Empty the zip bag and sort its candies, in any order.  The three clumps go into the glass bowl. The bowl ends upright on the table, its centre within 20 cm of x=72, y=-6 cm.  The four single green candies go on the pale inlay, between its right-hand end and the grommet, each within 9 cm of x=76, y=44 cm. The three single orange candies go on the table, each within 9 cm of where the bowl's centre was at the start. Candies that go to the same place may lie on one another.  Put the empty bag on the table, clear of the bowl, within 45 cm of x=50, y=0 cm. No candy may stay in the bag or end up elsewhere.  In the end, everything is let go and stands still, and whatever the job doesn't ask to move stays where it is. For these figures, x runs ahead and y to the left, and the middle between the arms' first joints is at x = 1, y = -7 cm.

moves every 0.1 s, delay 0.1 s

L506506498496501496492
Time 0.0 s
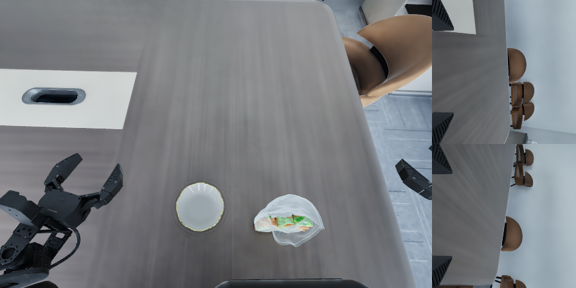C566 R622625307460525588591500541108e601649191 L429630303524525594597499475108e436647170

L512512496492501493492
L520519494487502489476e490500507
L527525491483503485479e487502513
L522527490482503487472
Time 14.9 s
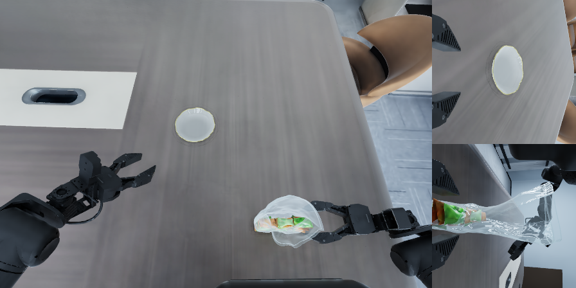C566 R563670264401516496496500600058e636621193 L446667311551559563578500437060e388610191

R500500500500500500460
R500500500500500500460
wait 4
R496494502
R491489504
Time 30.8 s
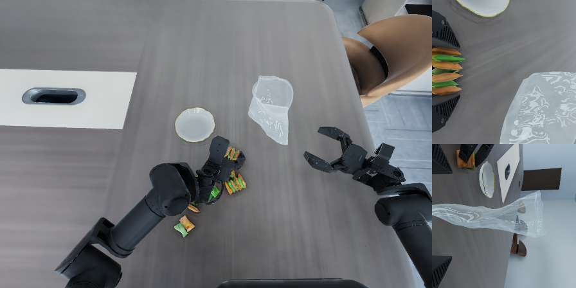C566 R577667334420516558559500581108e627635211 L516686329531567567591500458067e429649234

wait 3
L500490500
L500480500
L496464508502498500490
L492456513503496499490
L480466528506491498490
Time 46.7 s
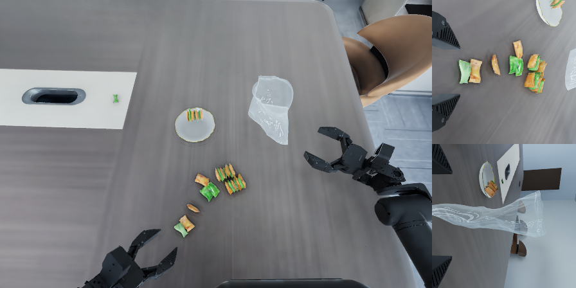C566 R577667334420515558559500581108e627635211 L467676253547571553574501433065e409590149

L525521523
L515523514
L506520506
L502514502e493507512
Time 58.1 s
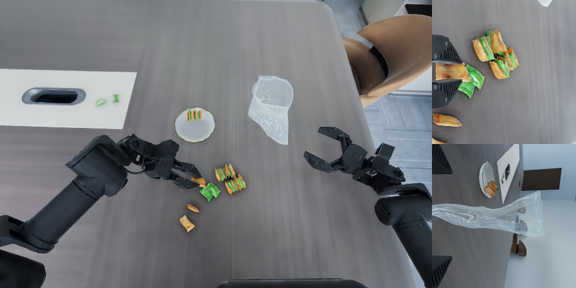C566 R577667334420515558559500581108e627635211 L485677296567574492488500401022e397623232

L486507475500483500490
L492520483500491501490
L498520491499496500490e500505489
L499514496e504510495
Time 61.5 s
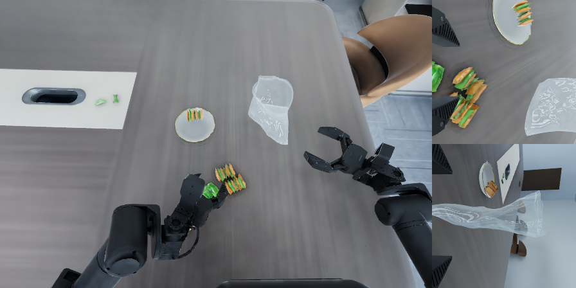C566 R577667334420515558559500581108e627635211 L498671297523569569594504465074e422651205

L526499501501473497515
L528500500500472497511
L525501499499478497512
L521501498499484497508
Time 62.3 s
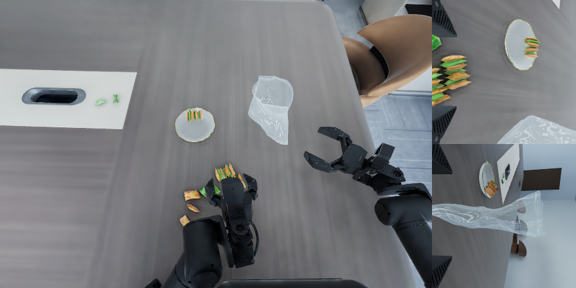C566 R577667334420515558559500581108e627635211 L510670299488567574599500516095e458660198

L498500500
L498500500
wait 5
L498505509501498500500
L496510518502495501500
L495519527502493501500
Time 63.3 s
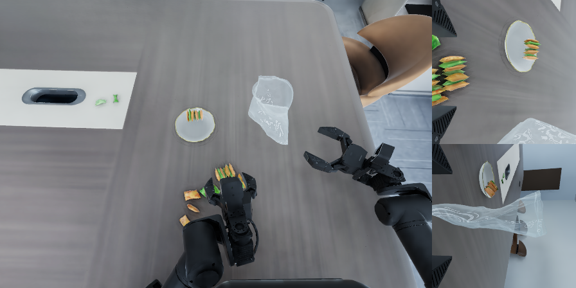C566 R577667334420515558559500581108e627635211 L509671301486566574598500519095e459660199

L497524531502493500500
L497526524501496501500
L498525514
L499519507
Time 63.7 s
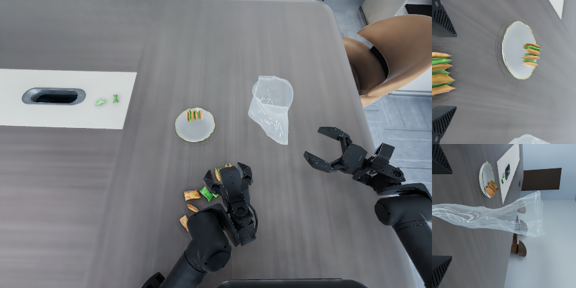C566 R577667334420515558559500581108e627635211 L507680311480564574597500526095e459660203

L499514503
L501507501500500500460e494500506
L501503500500500500460e494500506
L502500500500501500460
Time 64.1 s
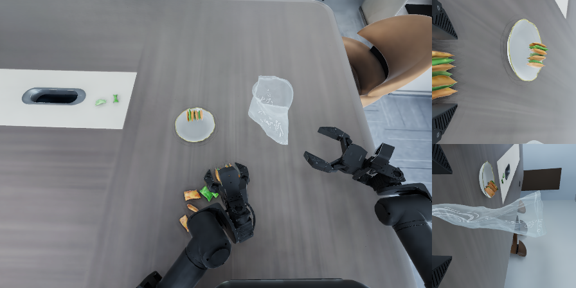C566 R577667334420515558559500581108e627635211 L506685313479564574596500527081e457660204

L502500500499501500460
L502501500499500500460
L502501500500500500460
L501501500500500500460
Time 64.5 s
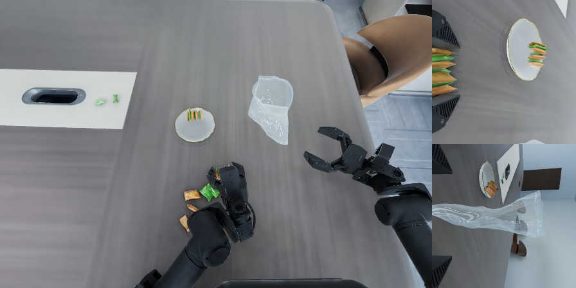C566 R577667334420515558559500581108e627635211 L506685313480564574596500527068e457660205

hold
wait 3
L499492502500502500490
L498483505500504500490
L490465515500508500490
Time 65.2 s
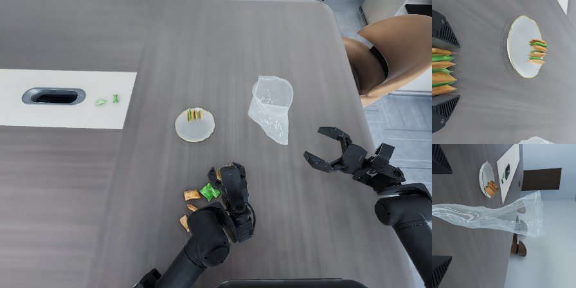C566 R577667334420515558559500581108e627635211 L507684313482565574597501524068e456660206

L485454522500511500490
L473462535500515501490
L469479542498520501490
L459488548497522502490e443478559
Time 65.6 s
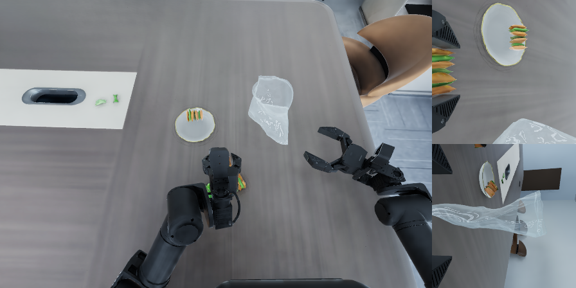C566 R577667334420515558559500581108e627635211 L504673320500569573600501500068e450658218

L458492549496523503490e432465562
L461494545497519504490
L470493537497515503490
L478496528497513502490
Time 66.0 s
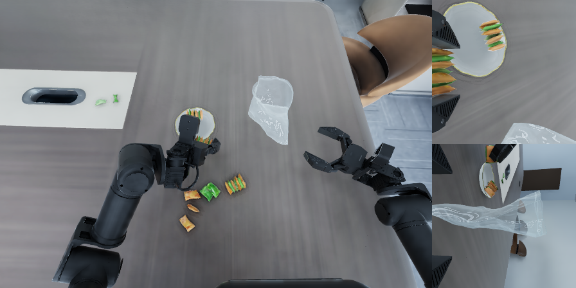C566 R577667334420515558559500581108e627635211 L490671336521574564594501467067e427646238

L479496526498512502490e463458527
L482498523497512502490e466457524
L480498524498512503490
L484498522498512502490
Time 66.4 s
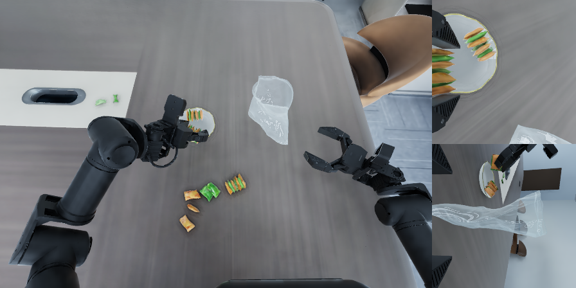C566 R577667334420515558559500581108e627635211 L483671345532577555586500449067e414631248

L484498521498511502490
L484501521498511502490
L484504521498512502490
L488514515498508502490
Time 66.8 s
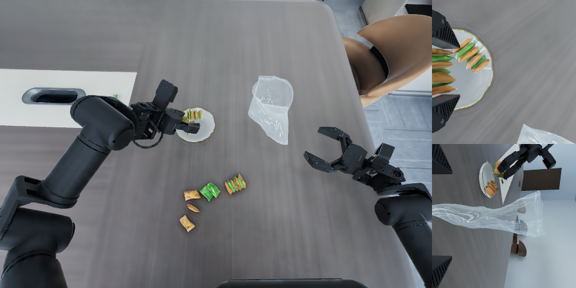C566 R577667334420515558559500581108e627635211 L477671353540580545576498435067e410620255

L492522509499503501490
L498521502
L500515500
L502506500501501500514
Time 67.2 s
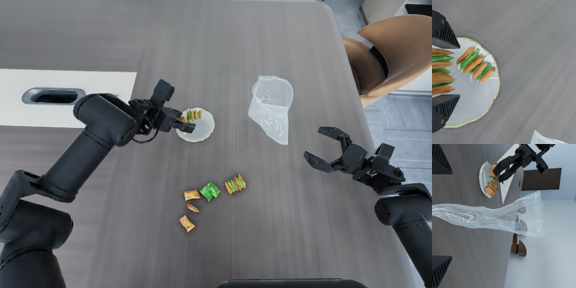C566 R577667334420515558559500581108e627635211 L474678356542581542573498431067e411617257

L502502500501501500512
L501499500500500500510
L501499500500500501505
L501498501
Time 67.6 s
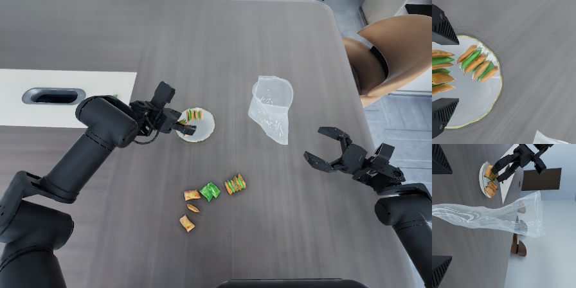C566 R577667334420515558559500581108e627635211 L474680356542581541572498431078e411618257

L502498502
L502499501
hold
hold
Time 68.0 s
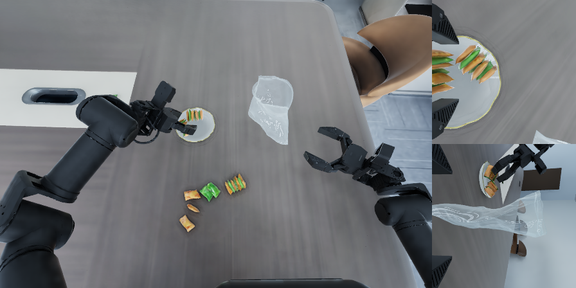C566 R577667334420515558559500581108e627635211 L475679356541581542572498431078e411617257

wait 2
L499490500
L499480499
L500468496501501499500
L501463492
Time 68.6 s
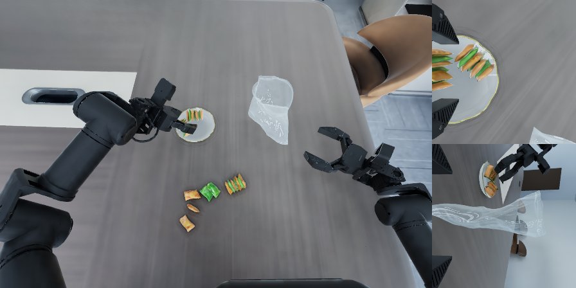C566 R577667334420515558559500581108e627635211 L475674355542581541572498430079e410616257

L508475475502504499500
L517490459503507498500
L522504444502509498500
L525505439502510497500
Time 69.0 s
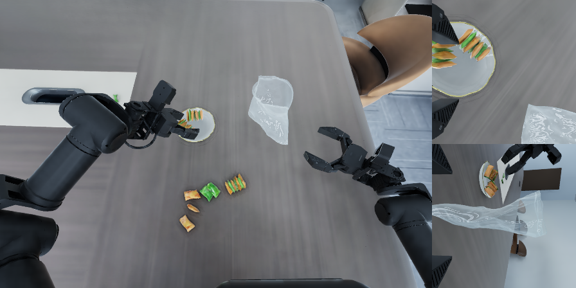C566 R577667334420515558559500581108e627635211 L480667343546579540567499426079e404615251

L525505437502510497495e484514467
L525505437502509497495e487513468
L526505436502509497494
L525505437502510498500
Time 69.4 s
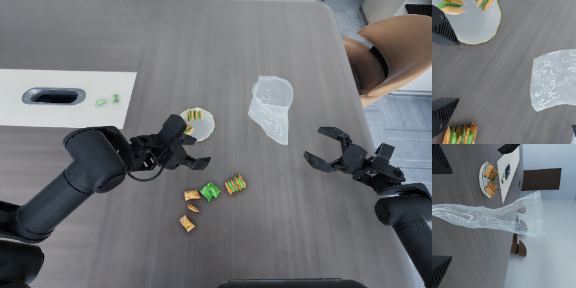C566 R577667334420515558559500581108e627635211 L491668318554576536556499417075e398619239

L524505439501510498500
L523505442501509497500
L517505456501507498500
L511505468500505499500e498505487
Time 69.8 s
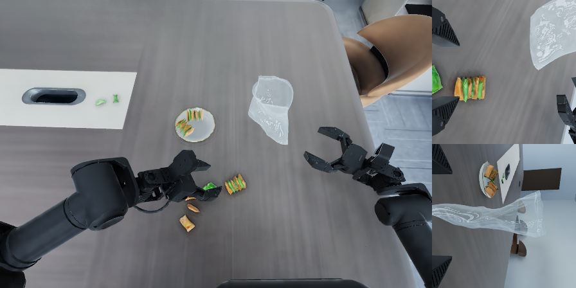C566 R577667334420515558559500581108e627635211 L501670296561573531545500411073e394619230

L504502485e500505493
L502500494
hold
hold
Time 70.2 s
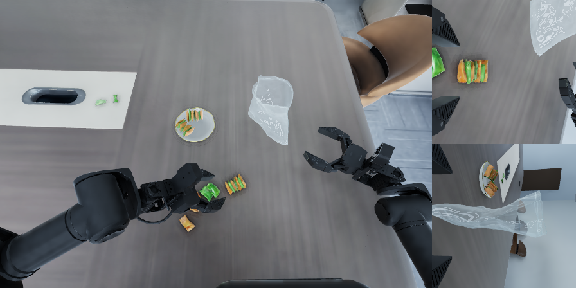C566 R577667334420515558559500581108e627635211 L503671290562573529542500409073e394621228

hold
L510504505
L520508509
L532516515
L539522519
L531525512
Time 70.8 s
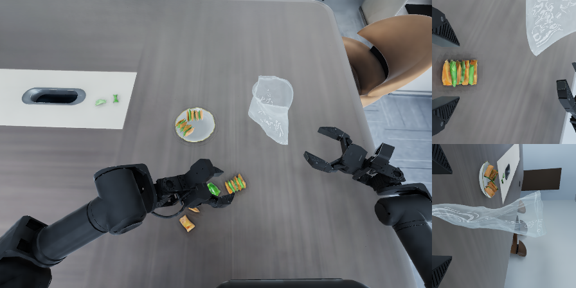C566 R577667334420515558559500581108e627635211 L513675295562572530543501409073e401628233

L518527507
L507522503
L503516499
L500508500499500500460
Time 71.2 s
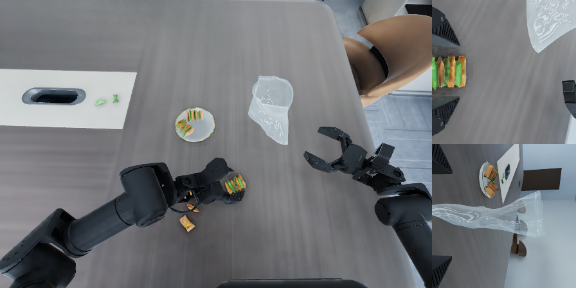C566 R577667334420515558559500581108e627635211 L520683298562572530542501409073e409634237

L500504498499500500460
L500501500500500500460
L500501500500500500460
L500501499500500500460
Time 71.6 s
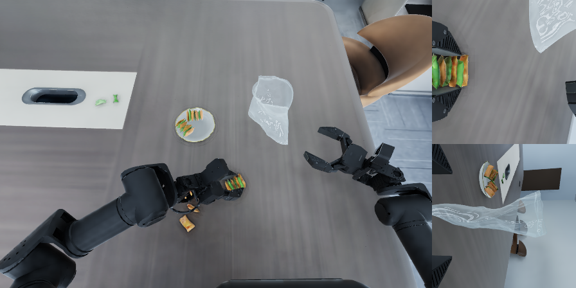C566 R577667334420515558559500581108e627635211 L520685298562572529543500409047e409635237

L500501499500500500460
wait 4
L499490500
L499478500
L496462512500498499490
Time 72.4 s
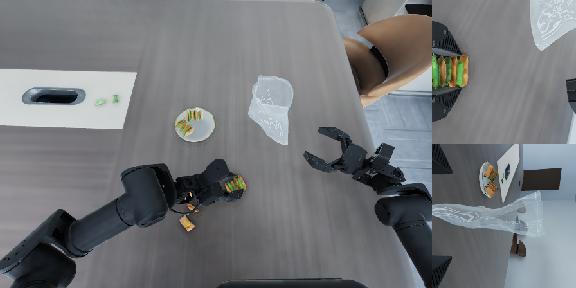C566 R577667334420515558559500581108e627635211 L520683296562573528542499409047e409634237

L494454521499497498490
L484467542497493496490
L475484558494489494490
L467496566491487494490
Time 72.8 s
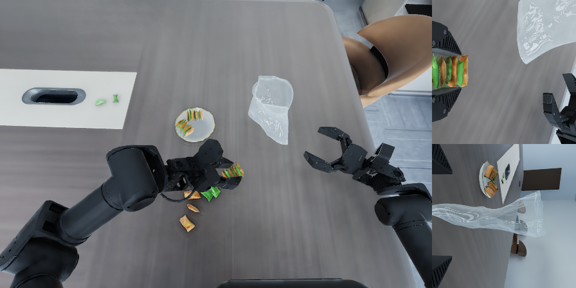C566 R577667334420515558559500581108e627635211 L515671306563572528547493412047e410632242

L466496569491487493490
L466496570492487493490e512497518
L466496569491487493490e517496522
L469497564491488493490
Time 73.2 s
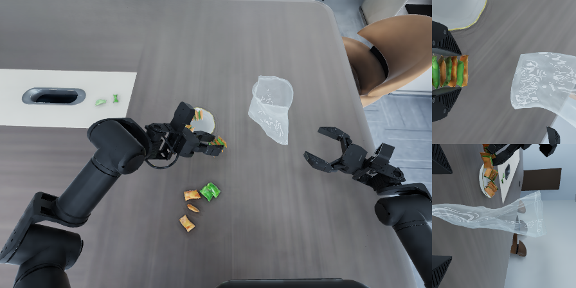C566 R577667334420515558559500581108e627635211 L501671332565570530560477424047e412629248

L469498561492488494490
L481510540495492496490
L491521521498496497490
L498522505
